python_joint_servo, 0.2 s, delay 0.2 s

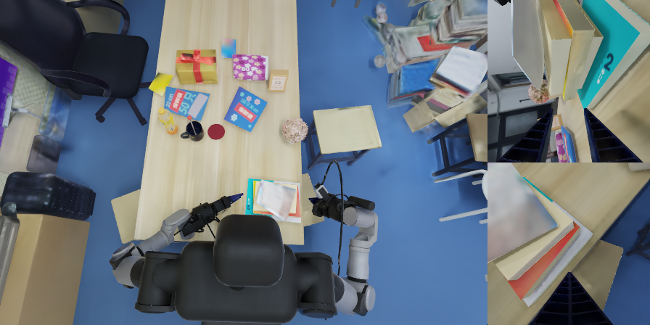R joints 9 -37 -20 -111 -72 79 -137, 301 -314 105, 41 49 -77, 67 -73 -11, 0. L joints -8 41 -49 -96 -25 -15 134, 310 3 80, 45 -84 -30, -14 26 -95, 41. Camera 68 -12 1370, 30 0 -95, 2 -100 0
right.servo_j([0.164, -0.642, -0.343, -1.939, -1.261, 1.374, -2.387])
right.gripper.move(0.000)
left.servo_j([-0.135, 0.721, -0.849, -1.678, -0.433, -0.260, 2.339])
left.gripper.move(0.041)

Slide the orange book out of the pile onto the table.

right.servo_j([0.164, -0.595, -0.285, -1.895, -1.210, 1.317, -2.431])
left.servo_j([-0.166, 0.618, -0.866, -1.570, -0.451, -0.268, 2.369])
